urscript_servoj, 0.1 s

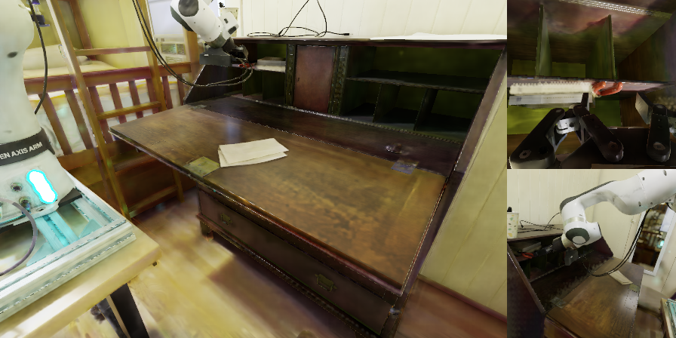R joints 29 37 -21 -91 132 173 -120, 809 110 171, 83 17 -53, -19 98 2, 63. Camera -55 -653 285, 68 54 -49, 62 -79 -2
servoj([0.5083, 0.6417, -0.3613, -1.5801, 2.3111, 3.0146, -2.0871])
rq_move(73)

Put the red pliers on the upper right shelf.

servoj([0.5204, 0.6581, -0.3768, -1.5496, 2.3286, 3.0440, -2.1012])
rq_move(71)
